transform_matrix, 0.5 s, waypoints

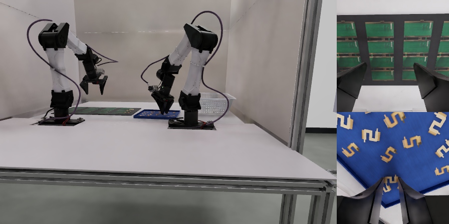R 173 -162 30, 20 32 -93, 81 -58 -2, 27. L 334 290 118, 52 -1 -86, -2 -100 0, 94. Camera -890 -273 226, 98 8 -18, 8 -100 0
right matrix: 0.547 0.812 0.202 0.173 0.748 -0.583 0.317 -0.162 0.376 -0.022 -0.926 0.030; gripper: 0.027
left matrix: 0.856 -0.020 0.516 0.334 -0.019 -1.000 -0.007 0.290 0.516 -0.004 -0.857 0.118; gripper: 0.094

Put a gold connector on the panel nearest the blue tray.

right matrix: 0.624 0.729 0.282 0.206 0.659 -0.685 0.311 -0.132 0.419 -0.008 -0.908 0.066; gripper: 0.020
left matrix: 0.856 -0.021 0.517 0.334 -0.020 -1.000 -0.007 0.289 0.517 -0.004 -0.856 0.118; gripper: 0.095
